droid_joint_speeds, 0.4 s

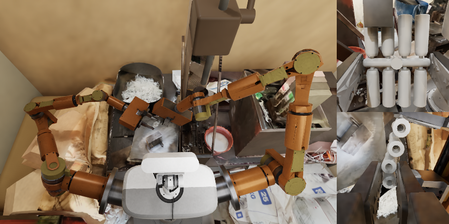R joints 48 76 145 114 117 -16 111, 291 34 460, 11 52 -85, 18 83 53, 8. L joints 17 51 -25 -113 -144 39 54, 287 66 432, -42 -87 -25, -91 41 11, 44. Camera -152 13 1286, 51 -2 -86, -3 -100 1

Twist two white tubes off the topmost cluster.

[-0.08, -0.12, 0.15, 0.02, -0.13, -0.18, -0.57, 1.00, 0.00, 0.00, -0.01, 0.00, 0.01, 0.00, -0.01, 0.52]
